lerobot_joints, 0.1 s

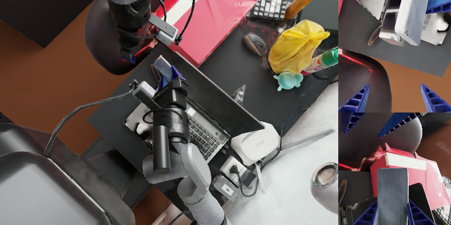R joints -34 -35 44 -135 -18 64 -108, 381 58 244, 57 67 -47, 74 -18 64, 36. L joints 67 154 75 -93 127 71 115, 363 162 245, -15 -19 -97, -90 -38 22, 70. Camera 255 -49 873, 6 3 -100, 68 -73 2
{"right_j1.pos": -34.4, "right_j2.pos": -34.7, "right_j3.pos": 43.8, "right_j4.pos": -135.3, "right_j5.pos": -18.3, "right_j6.pos": 64.0, "right_j7.pos": -108.2, "right_grip.pos": 34, "left_j1.pos": 66.6, "left_j2.pos": 154.0, "left_j3.pos": 75.1, "left_j4.pos": -92.8, "left_j5.pos": 126.7, "left_j6.pos": 71.0, "left_j7.pos": 114.9, "left_grip.pos": 67}

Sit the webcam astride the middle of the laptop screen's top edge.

{"right_j1.pos": -37.3, "right_j2.pos": -34.0, "right_j3.pos": 39.6, "right_j4.pos": -135.8, "right_j5.pos": -25.1, "right_j6.pos": 70.3, "right_j7.pos": -104.2, "right_grip.pos": 0, "left_j1.pos": 66.6, "left_j2.pos": 154.0, "left_j3.pos": 75.2, "left_j4.pos": -92.7, "left_j5.pos": 126.7, "left_j6.pos": 71.1, "left_j7.pos": 114.9, "left_grip.pos": 68}
